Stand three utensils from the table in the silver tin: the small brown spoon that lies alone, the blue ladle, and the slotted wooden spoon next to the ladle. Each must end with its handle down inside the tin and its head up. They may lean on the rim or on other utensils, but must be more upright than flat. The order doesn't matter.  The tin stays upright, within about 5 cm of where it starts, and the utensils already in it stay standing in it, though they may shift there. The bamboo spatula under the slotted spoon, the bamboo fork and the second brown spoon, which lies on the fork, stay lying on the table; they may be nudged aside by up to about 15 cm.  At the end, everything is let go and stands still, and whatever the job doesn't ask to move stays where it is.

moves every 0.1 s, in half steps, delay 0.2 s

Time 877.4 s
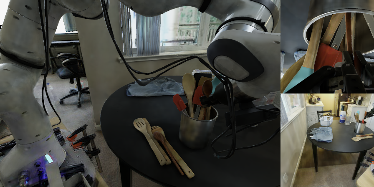C527 R562576373490573568402505480010e463481361

R508528500491500496490
R510528500491502496490
R510530500491502496490
R508530502493500496490
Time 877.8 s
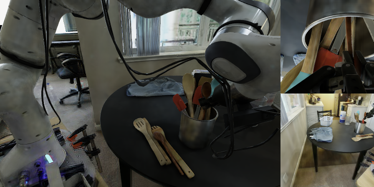C527 R561578373490574566402505480010e463482362

R508528500492500498490
R508528500492500498490
R511530499491500496490
R509530498491502496490
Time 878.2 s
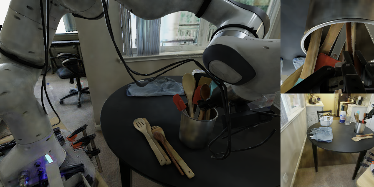C527 R561581374490575565402505479010e463482363

R508530500490502498490
R506532500492500498490
R506530500492500498490
R507532498492500498490
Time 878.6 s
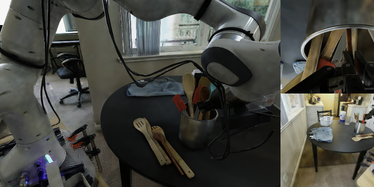C527 R561583374491576564402506480010e463482364

R509532498490502498490
R508530500490502498490
R506532500490500498490
R506532501492500498490
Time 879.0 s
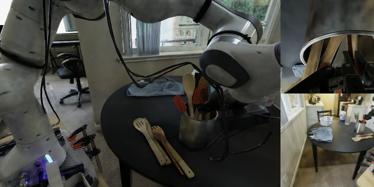C527 R561585374491577563402505480010e464482364

R506532500492500498490
R506534500492500498490
R506534500492500498490
R506532500492500498490
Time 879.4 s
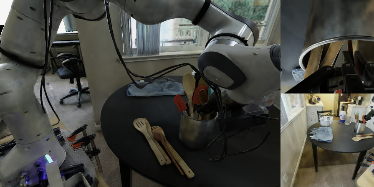C527 R561588375491579561402505479010e464483365

R508526500493502496490
R508522500493502496490
R507518498495500497490
R507514498
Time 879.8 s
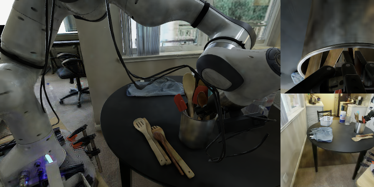C527 R561590375492580560402505480010e464483366

R507512498
R507512498
R507512498
R507508498
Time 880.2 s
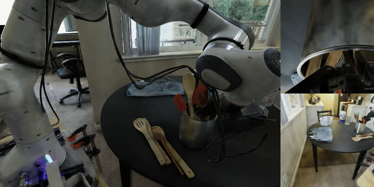C527 R561591375492580559402506479010e464483366

R505504497
R504500499
R504498499
R504498499
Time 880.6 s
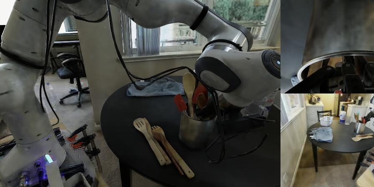C527 R562592375492581558402506479010e464484366

R504498499
R504498499
R504498499
R504498499
R504498499
R502498499
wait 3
R500498498500502500529
R500496498500502500529
R496470483500502500527
R491446471501500502517
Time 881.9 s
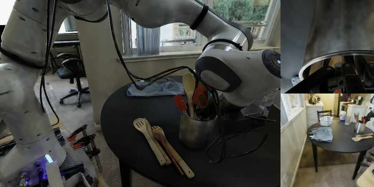C527 R562592375493581558402506479016e464483366

R462418453500500502508
R432396442499498504500
R405404450493498502500
R387422464487500503500
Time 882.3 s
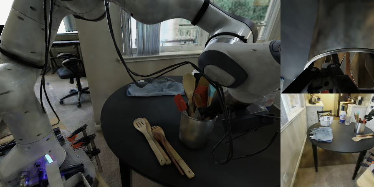C527 R563585367494583555403508478038e461480365

R375442481483500502500
R401466502487502501500
R399480510482500500500
R391490506476500498500
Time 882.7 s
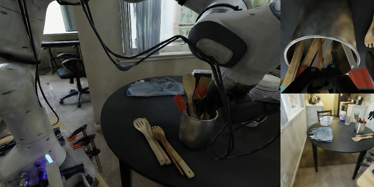C527 R551575359494588546403507475038e449471361

R396494505474500496500
R387494513473500493500
R381496515469500492500
R394496519475502492500
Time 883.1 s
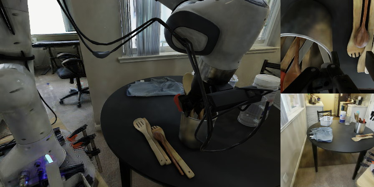C527 R542574357495594533404504472038e438464358

R391502531474500489500
R390506534468500488500
R412506532476500490500
R414512540474500487500
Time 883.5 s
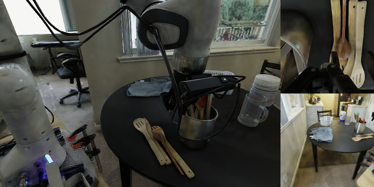C527 R528575357498599511405502469038e422459350

R417518537468500486500
R417528543458500485500
R419536552455500483500
R432544557453500482500
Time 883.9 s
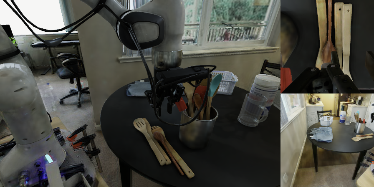C527 R519577362503600496406501466038e413458346

R443552556453502482500
R456562553459502483500
R469572548467504485500
R477578544470504488500
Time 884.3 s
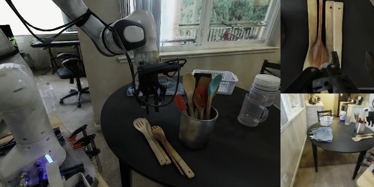C527 R509584373513594470408500462038e412458350

R484588537480506491500
R491594535487506495500
R499592531493506496500
R503572521495506497500
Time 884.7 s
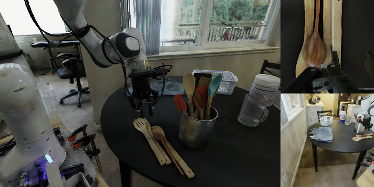C527 R506594380517590459408499461038e418459358

R505564514497506497500
R504554509497506495500
R502548507497506495500
R501542504497506495500
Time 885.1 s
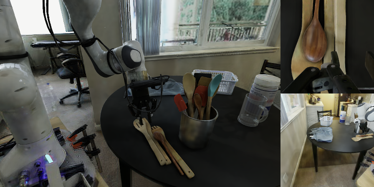C527 R506607383516589458408499461038e428462366

R501536504499506498500
R501530502
R501526502
R500524500499504496500
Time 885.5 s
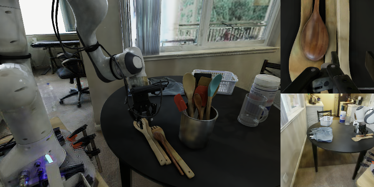C527 R506612384516589457408498462038e432463369

R500522500499504496500
R498522500499504496500
R499516498499506496500
R500510498499506496500
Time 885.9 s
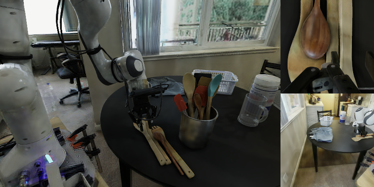C527 R506615385516589457408499461038e435465371

R501506496499506496500
R501502496499504496500
R499502496499504496500
R499502496499504496500
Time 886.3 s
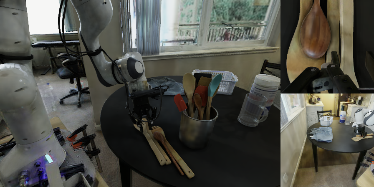C527 R506617385516589457408499462038e436466372

R497502497
R497502497
hold
hold
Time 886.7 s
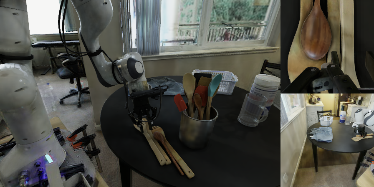C527 R506617384517589457407500463038e436466372

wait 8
R497504503
R493510504500502502500
R493518504
R495524505
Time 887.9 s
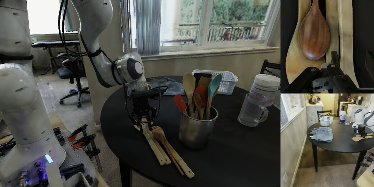C527 R505617384517588457407500463038e436466373

R497526503
R501524504
R505522503
R507520504
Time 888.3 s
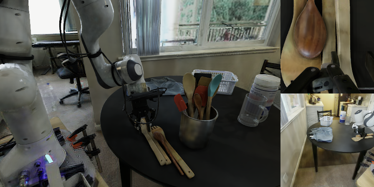C527 R504620384516589456407499464038e437467374

R509522504
R511522505
R507518498
R502516490
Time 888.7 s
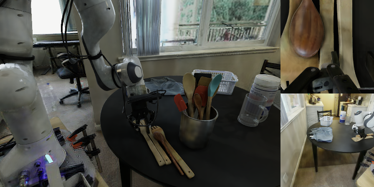C527 R503622384516589456407499464038e438467375

R500516490
R495516486
R490516483
R484516480
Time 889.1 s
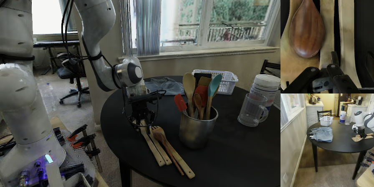C527 R504622384517588457407500464038e439468375

R482516475
R478516472
R476516471
R474516471
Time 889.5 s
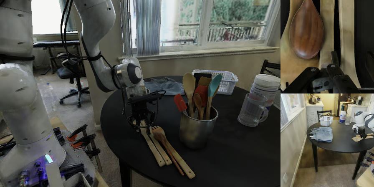C527 R504622383518588457407501463038e439467374

R474516473
R471516474
R470514478
R483510487
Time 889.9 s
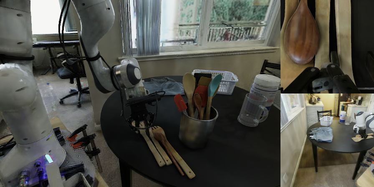C527 R502623380517588456407500464039e438467374

R493504494
hold
hold
hold
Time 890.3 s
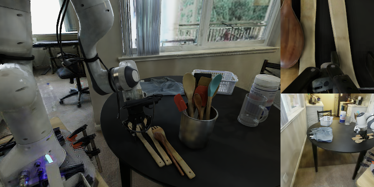C527 R499624379516588456407499464039e438467374

R502500499500500498461
R502500499500500500461
R500500498500500500464
R500500498500500500475
R500500498500500500475
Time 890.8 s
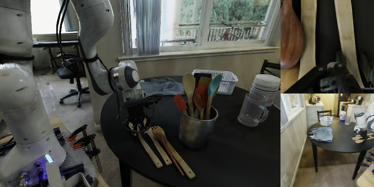C527 R499624379517588456407500464025e438467374

R500500498500500500475
hold
hold
hold
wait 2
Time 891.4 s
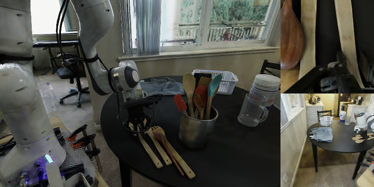C527 R500624378517588456407500464024e438467373

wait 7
R500478502
R500456502
R499416496502500500490
R500382485503502503490
R504354476516504510490
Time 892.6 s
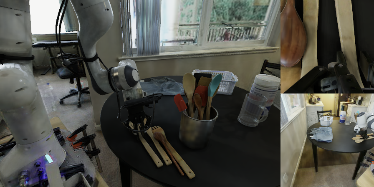C527 R500622379518588457407501463024e436466372

R507340471529506516490
R512348468540506520490
R516362469549506520490
R519380474552504521490
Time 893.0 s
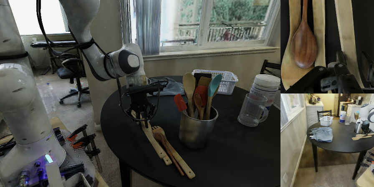C527 R504602377512593466405501467024e422460360

R526392480554504522490
R536396486554504522490
R549396494554502522490
R560396501554502522490
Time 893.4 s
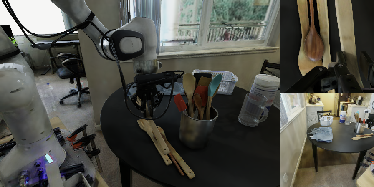C527 R508587373504599488404500472024e411458349

R568396507557500520490
R576394511557500518490
R586398511555500518490
R595400509556500516490
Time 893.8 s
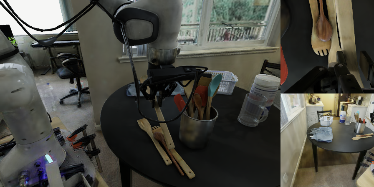C527 R515572370495599516403499477024e410458345

R600404511554498516490
R607410508554498514490
R612414507553498511490
R613422501553498509490
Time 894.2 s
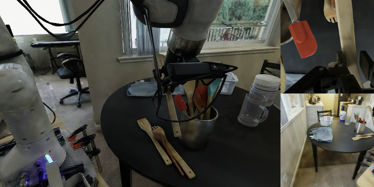C527 R525556369489589544402497481024e419459347

R612428499552498507490
R609438494552496505490
R605444493552496505490
R598456496549494502490
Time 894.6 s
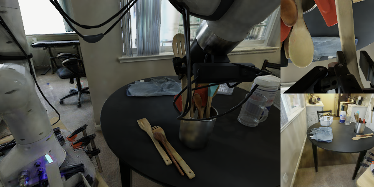C527 R538544368487573567401495485024e436463353

R593464501546494499490
R583476513538492497490
R577482523532492498490
R565492535522490495490
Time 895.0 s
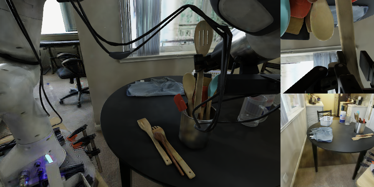C527 R551537365487552585401495488024e454473353

R555500543514490495490
R543512542507492496490
R533520539507492498490
R525528531507494498490
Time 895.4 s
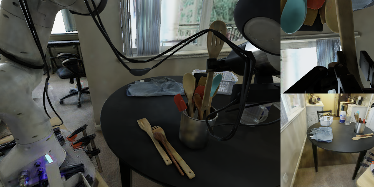C527 R558539368486546588401496487024e462480351

R521534524505496495490
R520542517505496495490
R521550516506496493490
R521564514504496491490
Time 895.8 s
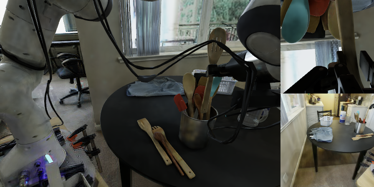C527 R559544369484546587401494486024e465482352

R521572514503496488490
R521570516501496488490
R518560519499496487490
R513548522499496489490
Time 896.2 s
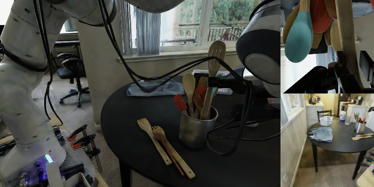C527 R561555369484547587401493486024e468486352

R511538523497496489490
R509530523497496489490
R505526522497496489490
R502524523497494489490
